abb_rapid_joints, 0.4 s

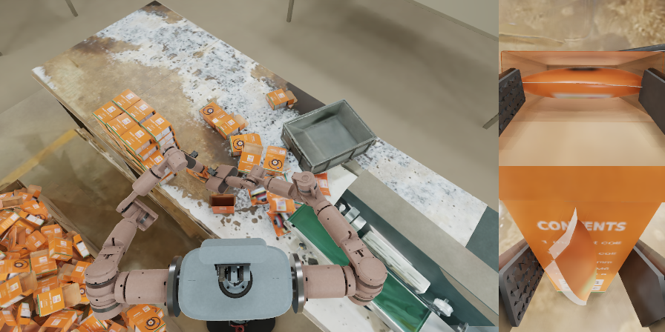R joints -20 110 -21 -34 85 11 6, 571 167 61, 47 69 -56, 83 -56 0, 46. L joints -137 -86 138 -85 -32 95 -17, 593 206 111, 29 -19 -94, -56 -83 0, 82. Camera -104 -18 1376, 48 -3 -88, -3 -100 2
T_ROB_R: MoveAbsJ [-20.0,110.2,-20.6,-33.6,84.7,10.9,6.4], vmax, fine, tool0;
T_ROB_R: g_MoveTo 46.1;
T_ROB_L: MoveAbsJ [-137.3,-86.4,137.5,-84.7,-32.0,94.6,-17.0], vmax, fine, tool0;
T_ROB_L: g_MoveTo 81.6;

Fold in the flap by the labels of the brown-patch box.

T_ROB_R: MoveAbsJ [-21.0,109.1,-16.4,-34.1,81.4,12.4,5.1], vmax, fine, tool0;
T_ROB_R: g_MoveTo 46.6;
T_ROB_L: MoveAbsJ [-138.7,-86.4,137.1,-85.0,-33.2,95.9,-17.1], vmax, fine, tool0;
T_ROB_L: g_MoveTo 82.0;
